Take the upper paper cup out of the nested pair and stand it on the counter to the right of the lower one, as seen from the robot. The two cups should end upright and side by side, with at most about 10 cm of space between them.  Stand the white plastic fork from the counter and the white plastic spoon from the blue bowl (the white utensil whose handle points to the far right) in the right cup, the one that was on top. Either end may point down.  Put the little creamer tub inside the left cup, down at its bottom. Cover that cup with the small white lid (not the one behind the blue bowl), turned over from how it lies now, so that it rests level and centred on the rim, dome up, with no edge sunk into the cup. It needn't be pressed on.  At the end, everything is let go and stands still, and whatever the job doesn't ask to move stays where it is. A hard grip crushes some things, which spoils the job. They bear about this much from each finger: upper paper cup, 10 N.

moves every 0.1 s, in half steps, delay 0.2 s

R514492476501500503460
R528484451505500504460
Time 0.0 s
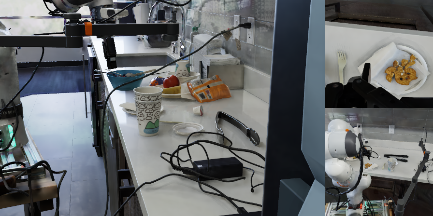C515 R454568619515598484476519595089e339464589

R552468409508500507460
R574456377511500511460
R587456354510500513468
R593462344511500515477
R595478344508500516487
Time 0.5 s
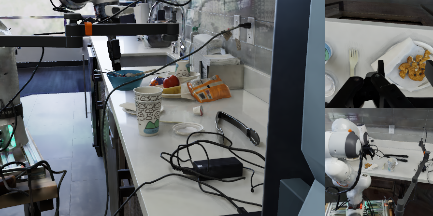C515 R459565610514598488476515596057e340464588

R596494349510500519500
R590506364508500516500
R587512376508498516500
R577514395507498514500
R566510410507498514500
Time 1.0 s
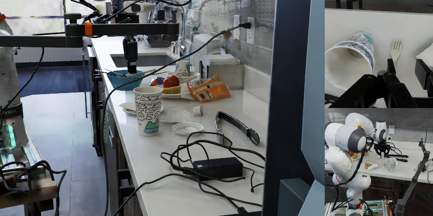C515 R476562578507600496477506597034e356461587

R554506431506498511500
R544502444505498509500
R531498467503498508500
R518494482504500506500
R511492494
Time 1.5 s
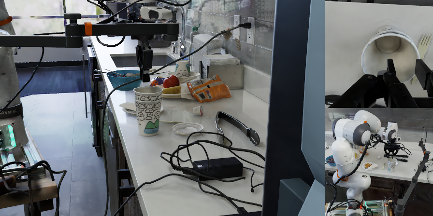C515 R485565563502600499476502597034e372461588

R506492496
R503492497
R502492496
R502492496
R502496496
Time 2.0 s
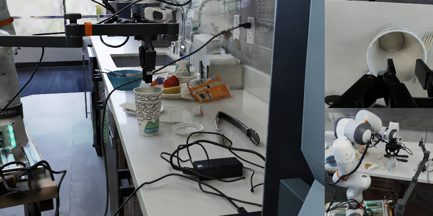C515 R487565562500600499476501597034e376461589

hold
hold
hold
hold
hold
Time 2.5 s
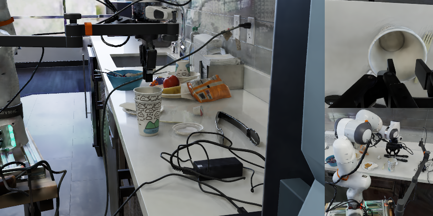C515 R487564561500600500476500597034e376461589

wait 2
R501512498
R500522496
R500528494
R501532492
R503526493
R504524495
R505524498
